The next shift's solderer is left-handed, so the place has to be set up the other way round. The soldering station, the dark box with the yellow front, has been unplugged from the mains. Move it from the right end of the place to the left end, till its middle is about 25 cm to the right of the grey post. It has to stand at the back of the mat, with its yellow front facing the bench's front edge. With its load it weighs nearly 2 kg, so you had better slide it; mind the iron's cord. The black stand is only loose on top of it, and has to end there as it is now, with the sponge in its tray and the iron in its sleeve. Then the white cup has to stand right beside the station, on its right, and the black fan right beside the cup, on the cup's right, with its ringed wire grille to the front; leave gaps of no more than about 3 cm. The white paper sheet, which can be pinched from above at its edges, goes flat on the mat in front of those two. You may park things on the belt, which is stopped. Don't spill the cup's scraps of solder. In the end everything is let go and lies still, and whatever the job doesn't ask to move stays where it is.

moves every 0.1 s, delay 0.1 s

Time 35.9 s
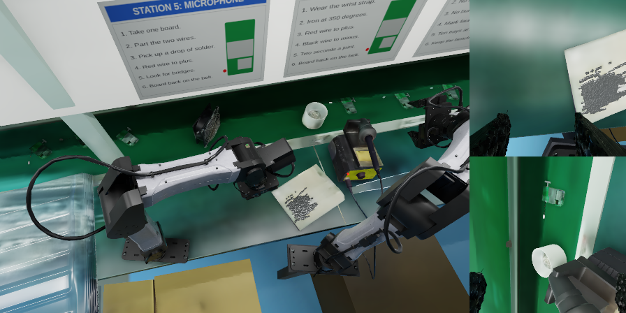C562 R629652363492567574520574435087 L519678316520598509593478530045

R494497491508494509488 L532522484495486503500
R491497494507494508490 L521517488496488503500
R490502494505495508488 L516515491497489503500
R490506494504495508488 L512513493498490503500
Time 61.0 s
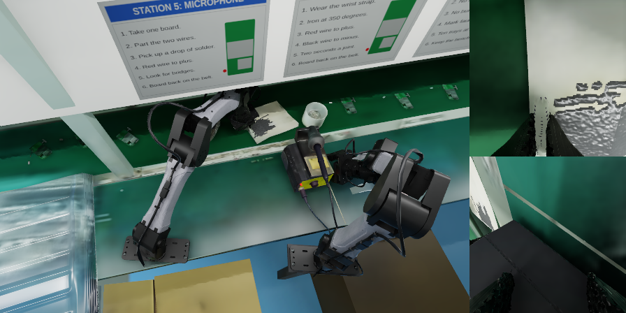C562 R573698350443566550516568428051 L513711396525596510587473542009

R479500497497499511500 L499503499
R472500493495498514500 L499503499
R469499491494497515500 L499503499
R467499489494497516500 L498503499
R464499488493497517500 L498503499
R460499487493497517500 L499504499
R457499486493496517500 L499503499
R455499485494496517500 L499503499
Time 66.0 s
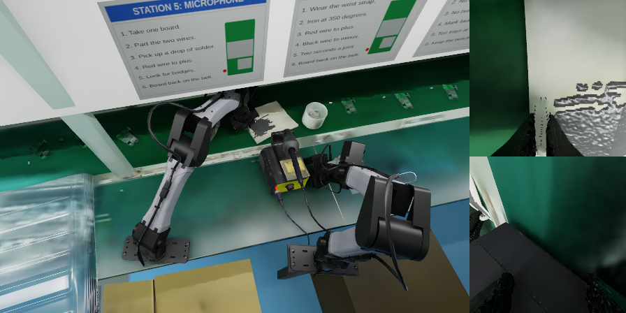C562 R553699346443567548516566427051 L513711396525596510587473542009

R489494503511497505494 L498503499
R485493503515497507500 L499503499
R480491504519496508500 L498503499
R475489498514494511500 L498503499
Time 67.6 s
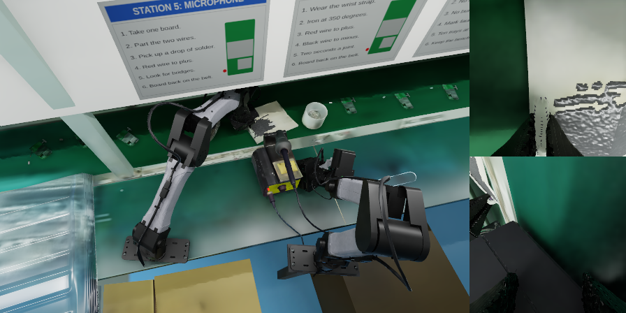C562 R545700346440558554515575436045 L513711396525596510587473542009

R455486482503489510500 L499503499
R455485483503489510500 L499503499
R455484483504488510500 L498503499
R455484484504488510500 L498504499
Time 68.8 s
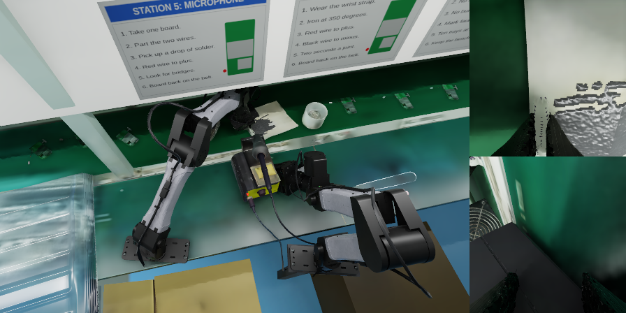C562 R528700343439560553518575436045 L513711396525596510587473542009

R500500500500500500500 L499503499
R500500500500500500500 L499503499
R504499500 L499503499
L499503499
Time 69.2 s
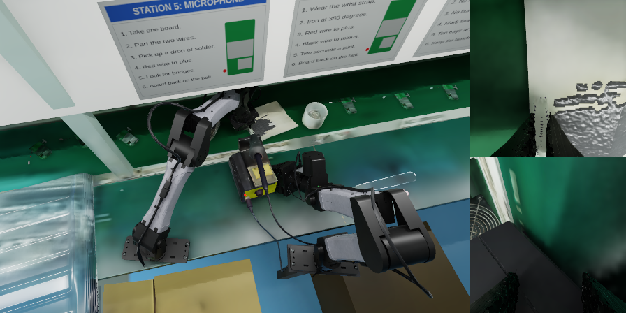C562 R526700341438560550517573434045 L513711396525596510587473542009

R501499502 L499503499
R502499503 L498503499
R502499503 L499503499
R502495512507507496500 L499503499
R502491522512513494500 L498503499
R492488516511507498500 L498503499
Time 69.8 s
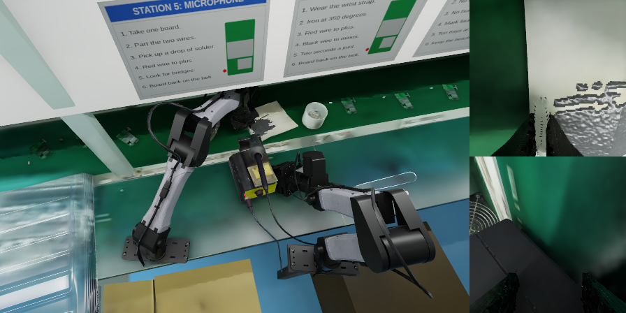C562 R526700342438560551518574435045 L513711396525596510587473542009

R483485506509500504500 L499503499
R479484499507494508500 L499503499
R474482495507490510500 L498503499
R472481493506489511500 L498503499
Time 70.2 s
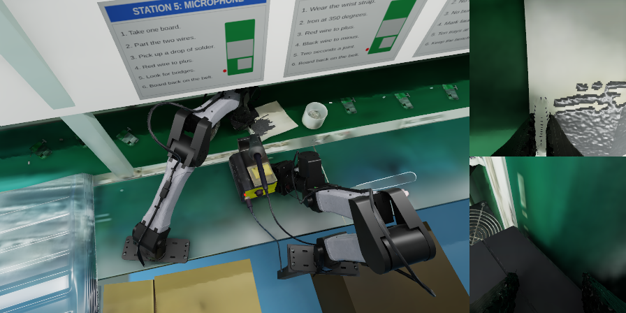C562 R526700343442561555518575436045 L513711396525596510587473542009

R469480491506488511500 L498504499
R466480490506487512500 L498503499
R463479490506487512500 L499503499
R461479489506487512500 L498503499
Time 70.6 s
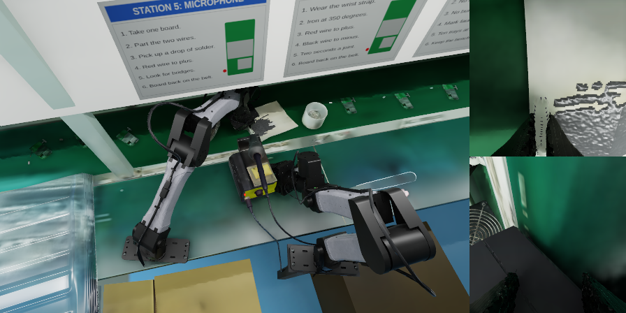C562 R525700343443561555518575436045 L513711396525596510587473542009

R459478489506487512500 L499503499
R456478488506486513500 L498503499
R453477487506486513500 L498503499
R450476486506486513500 L498504499
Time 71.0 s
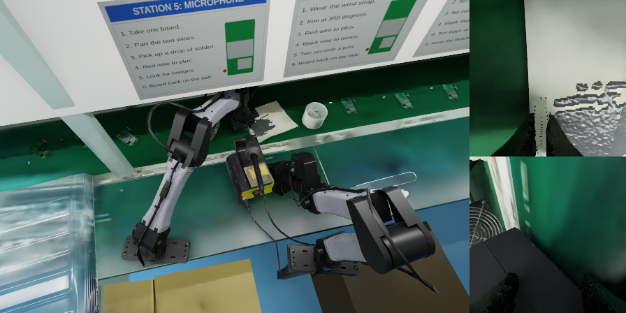C562 R523700343444560556519576437045 L513711396525596510587473542009

R448475486505486514500 L498503499
R447474486505486514500 L498503499
R447473487506486514500 L498503499
R446472487505486515500 L498503499
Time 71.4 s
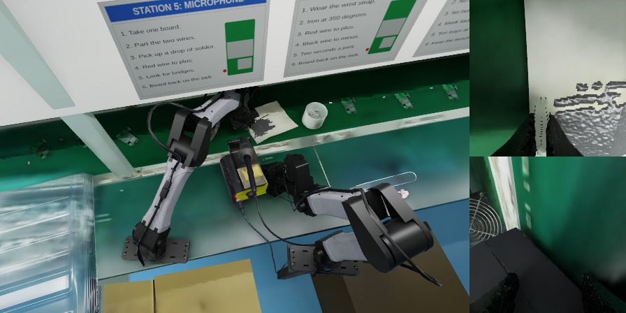C562 R518700342444560557519576438045 L513711396525596510587473542009

R500500500500500500500 L498503499
R500500500500500500500 L498503499
R503500499 L498503499
R503500500 L498503499
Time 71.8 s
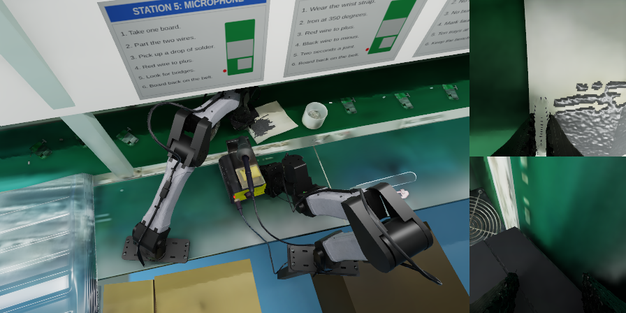C562 R517700342443560556519576438045 L513711396525596510587473542009

R503500500 L498503499
R502500500 L499503499
R502500501 L498503499
R502500501 L498503499
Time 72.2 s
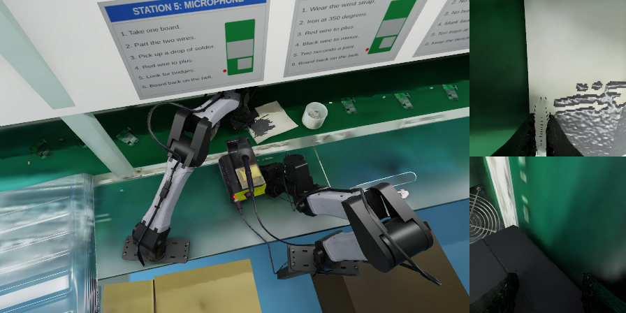C562 R517700341442560555519576438045 L513711396525596510587473542009

R506497507502504500500 L498503499
R509493513504507501500 L498503499
R498488508504501505500 L498503499
R485484501504495508500 L499503499
R478482496504491510500 L498503499
R476480495505490511500 L498503499
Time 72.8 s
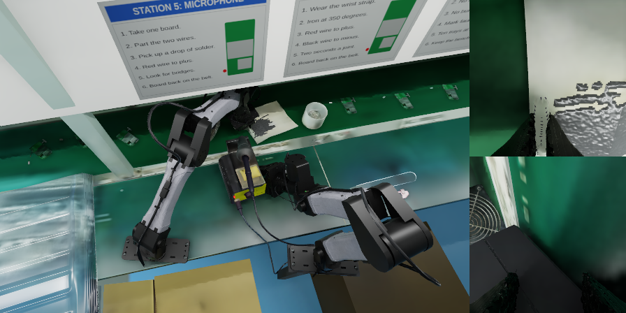C562 R517700341441560554519576437045 L513711396525596510587473542009

R475479495505490511500 L498503499
R473478494505488512500 L498503499
R470477493505488512500 L498503499
R467476492505487512500 L498503499
R463476491505487512500 L498503499
R460475491505487513500 L498503499
R455474490505487513500 L498503499
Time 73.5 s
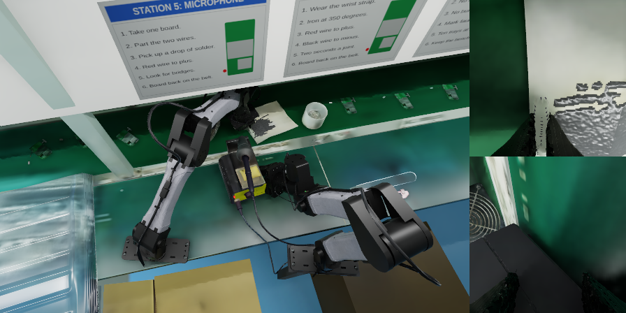C562 R517700341441560554519576437045 L513711396525596510587473542009

R451473489505486514500 L498503499
R447472488505486514500 L499503499
R444471488505486515500 L499503499
R441470486504485516500 L498503499
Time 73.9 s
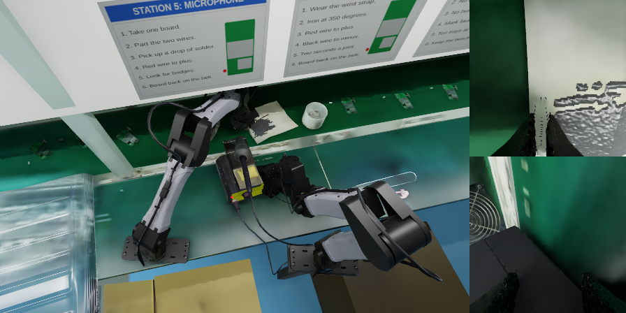C562 R514700341443560556519576438045 L513711396525596510587473542009

R500500500500500500500 L498503499
R500500500 L498503499
R505500500 L498503499
R505500500 L498503499
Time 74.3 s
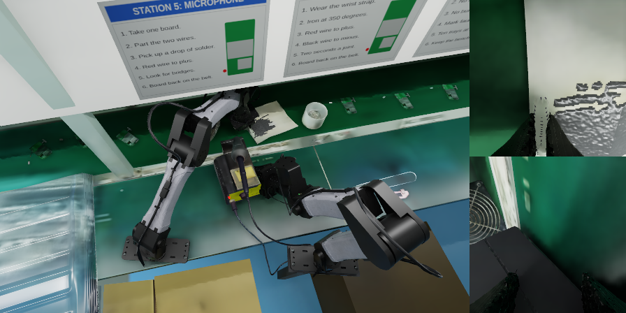C562 R513700341443560557519576438045 L513711396525596510587473542009

R503500499 L498503499
R502500500 L498503499
R502500500 L498503499
R502500500 L498503499
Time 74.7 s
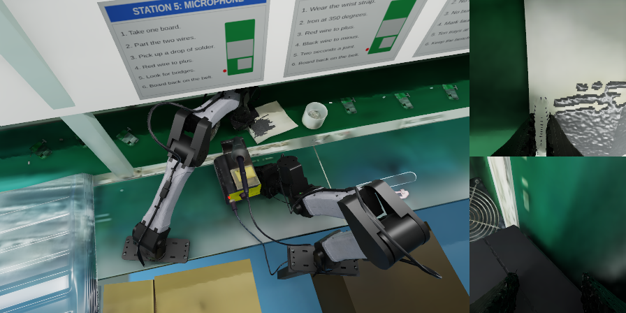C562 R513700341442560555520576438045 L513711396525596510587473542009

R506497506502504501500 L498504499
R509493512503507502500 L498503499
R497488506503501505500 L498503499
R483483499504494509500 L498503499
R476480495504491510500 L498503499
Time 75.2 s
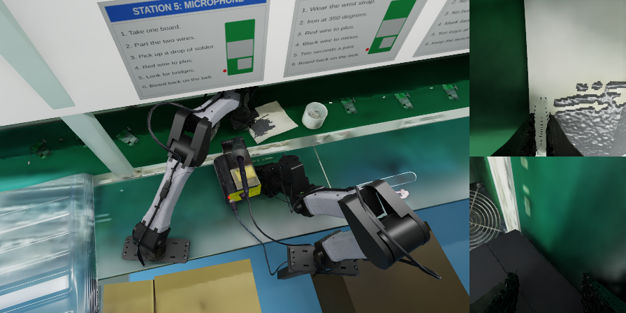C562 R514700341442559555519576438045 L513711396525596510587473542009

R474477494504489512500 L498503499
R475477495505490511500 L498503499
R472475494505489512500 L498503499
R469474493505488512500 L498503499
R466474492505488513500 L498503499
R462473492505488513500 L498504499
R459473491505488513500 L498503499
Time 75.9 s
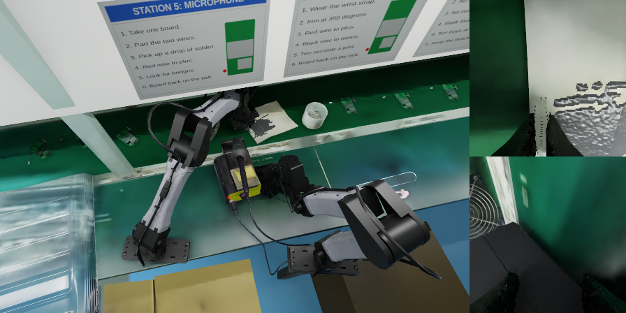C562 R513700340440559554519576438045 L513711396525596510587473542009

R454472491506488513500 L498503499
R449470490505487514500 L498503499
R444469488505486515500 L498504499
R440468488504486516500 L498503499
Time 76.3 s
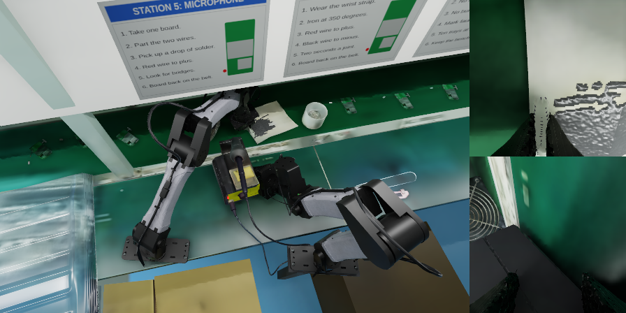C562 R511700340443560556519576438045 L513711396525596510587473542009

R438467487504486517500 L498503499
R436466487504486517500 L498503499
R500500500500500500500 L498504499
R500500500500500500500 L498503499
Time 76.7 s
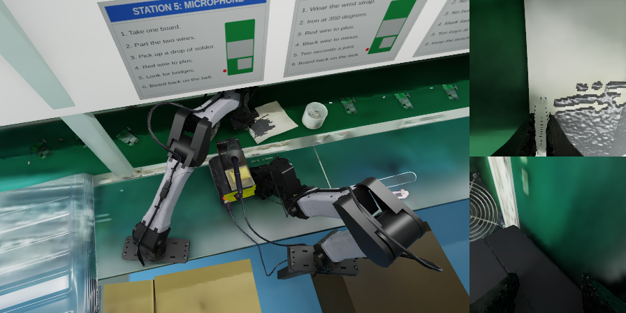C562 R508700340443560557519576438045 L513711396525596510587473542009

R507500500 L498503499
R506500499 L498503499
R505500499 L498503499
R503500498 L498503499
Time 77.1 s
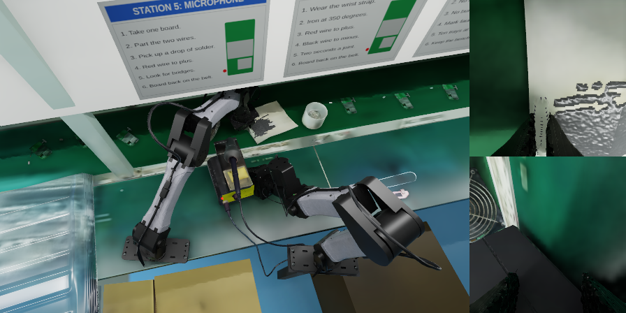C562 R508700340441560555519576438045 L513711396525596510587473542009

R503500499 L498503499
R503500499 L498503499
R506497506502504500500 L498503499
R509494514502507500500 L498504499
R496488508502501504500 L498504499
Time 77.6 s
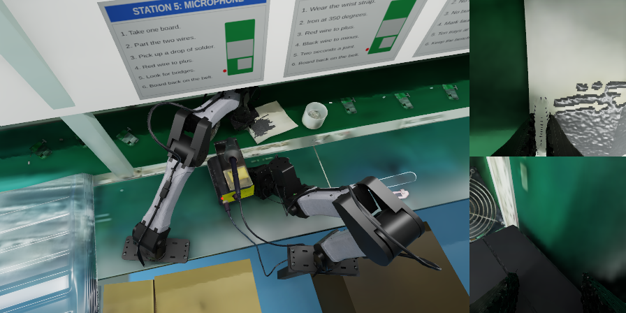C562 R508700340441560555520576438045 L513711396525596510587473542009

R482481501503494508500 L498503499
R475478497503491510500 L498503499
R470474495504489512500 L498503499
R472473498505490512500 L498503499
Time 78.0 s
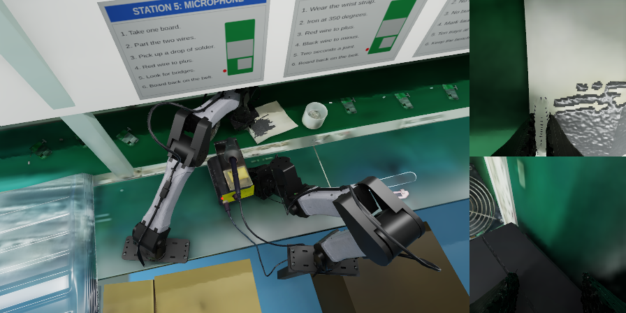C562 R508700339439560553519575437045 L513711396525596510587473542009

R471472497505489512500 L498504499
R467470497505489512500 L498503499
R464470496505489513500 L498503499
R460469495505489513500 L498503499
R457469495506490513500 L498503499
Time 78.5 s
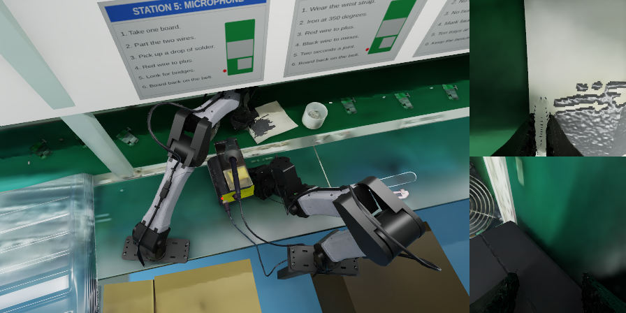C562 R508700339439560552519575437045 L513711396525596510587473542009

R452467494506490513500 L498503499
R447467493505489514500 L498504499
R442466492505489516500 L498503499
R438465491504488517500 L498503499
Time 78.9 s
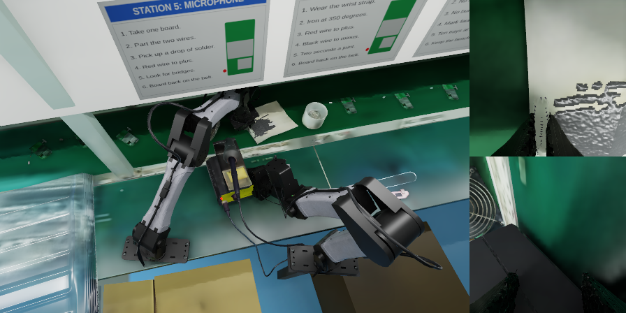C562 R507700339443560556519576438045 L513711396525596510586473542009

R436464490503487518500 L498503499
R435463489504487518500 L498503499
R435463489504487518500 L498503499
R434462488504488519500 L498503499
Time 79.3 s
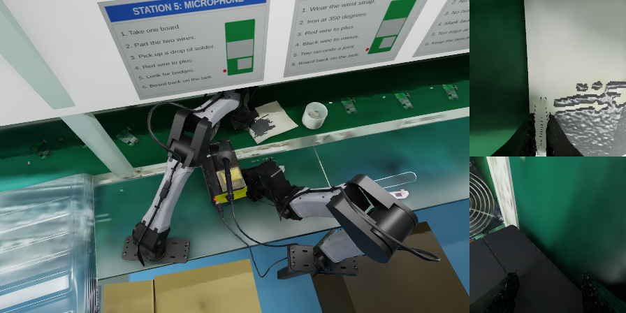C562 R502700339445561557518576438045 L513711396525596510586473542009

R438462489504487519500 L498503499
R500500500500500500500 L498503499
L498503499
L498503499
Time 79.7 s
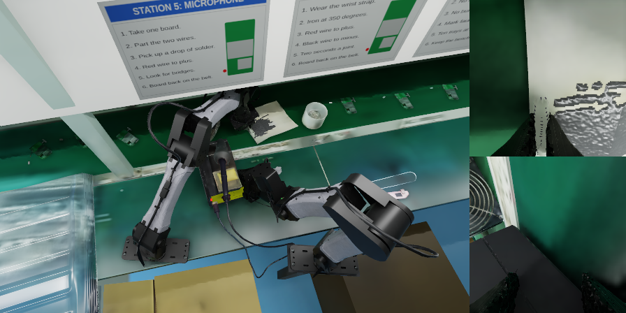C562 R500700338446561558518576437045 L513711396525596510586473542009

R497499498 L498503499
R499497508500501502500 L498503499
R501494517501503503500 L498504499
R488486512502497507500 L498503499
R473479505503492510500 L498503499
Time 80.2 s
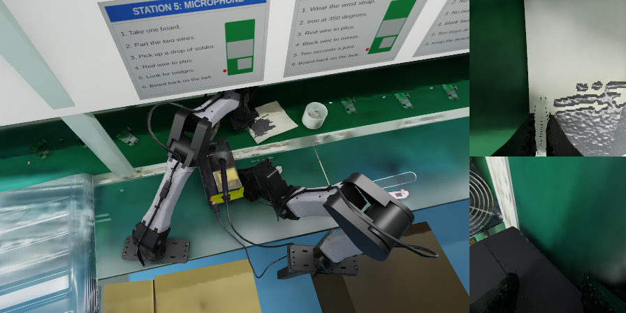C562 R500700339445561557517575436045 L513711396525596510586473542009

R472479503504492510500 L498503499
R470475502505491511500 L498503499
R464470499505488513500 L498503499
R461468498506487515500 L498503499
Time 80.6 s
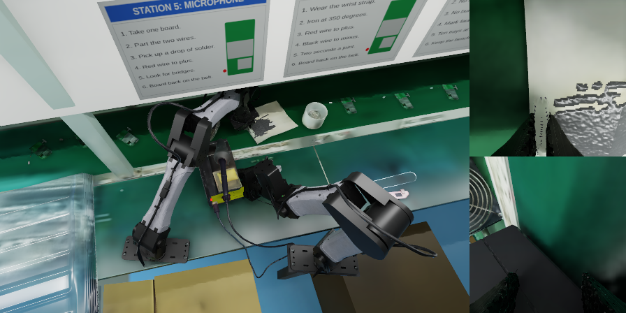C562 R500700339443561555518575436045 L513711396525596510586473542009

R459466497505486516500 L498503499
R455465496505486516500 L498503499
R452464495505486517500 L498503499
R448464494505486517500 L498503499
R445463493505487517500 L498503499
R440462492506487517500 L498503499
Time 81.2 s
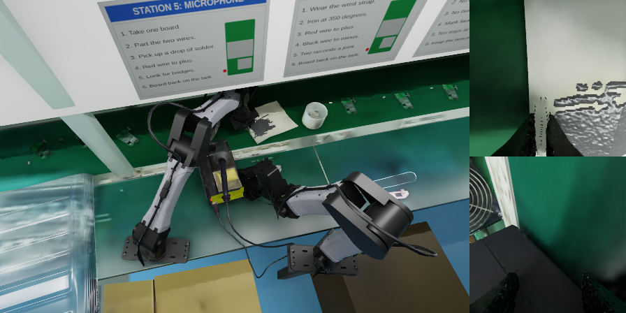C562 R499700339443561555518575436045 L513711396525596510586473542009

R437462491505487518500 L498503499
R439461491504487519500 L498503499
R437461489504487520500 L498503499
R500500500500500500500 L498503499
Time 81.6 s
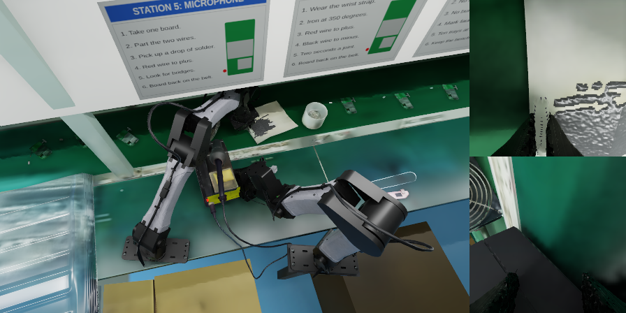C562 R496700339444561557518576437045 L513711396525596510586473542009

L498503499
L498503499
R497500498 L498503499
R499497506500502501500 L498503499
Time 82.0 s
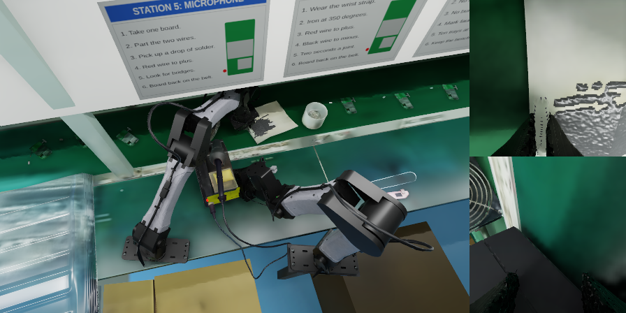C562 R496700339445561557518576437045 L513711396525596510586473542009

R502494514500506502500 L498503499
R489487509500500506500 L498503499
R476479504501495510500 L498503499
R475478503502495510500 L498503499
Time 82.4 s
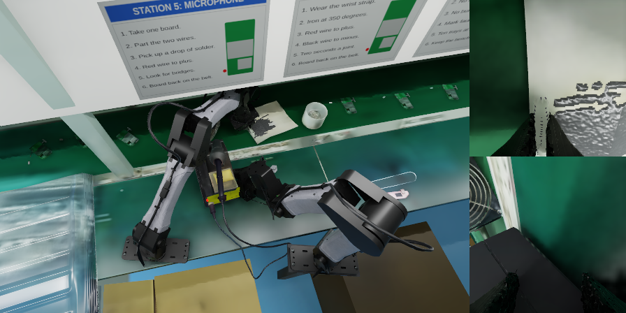C562 R496700339444561556518575436045 L513711396525596510586473542009

R469473501503493513500 L498503499
R463468498503489515500 L498503499
R460466497503488516500 L498503499
R457464495503487517500 L498503499
R454463494504487518500 L498503499
R450462493504487518500 L498503499
R447461492504487518500 L498503499
R443461492504488518500 L498503499
R438461491503488519500 L498503499
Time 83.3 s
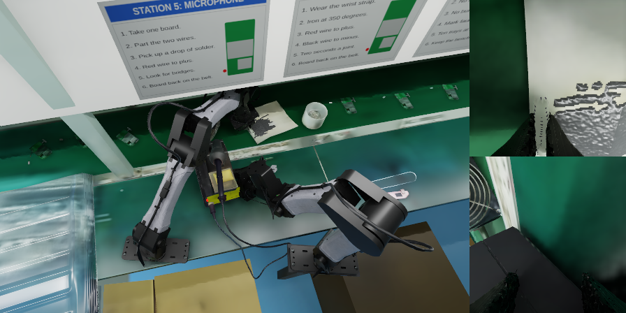C562 R496700339444562556518575436045 L513711396525596510586473542009

R440461491503488520500 L498503499
R438460490503488520500 L498503499
R437459489504489520500 L498504499
R439459489504488520500 L498503499
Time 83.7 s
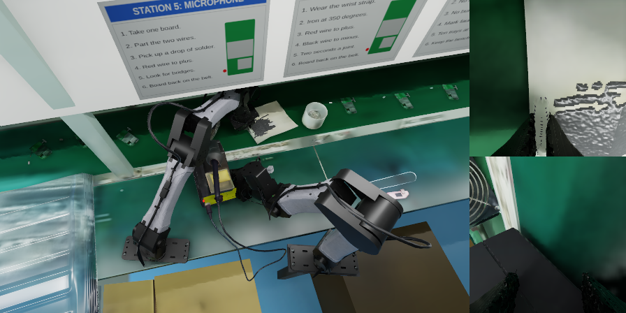C562 R493700338445562556518574436045 L513711396525596510586473542009

R436459489503488521500 L498503499
R441459490504488521500 L498503499
R438459489504487521500 L498503499
R440459490504487521500 L498503499
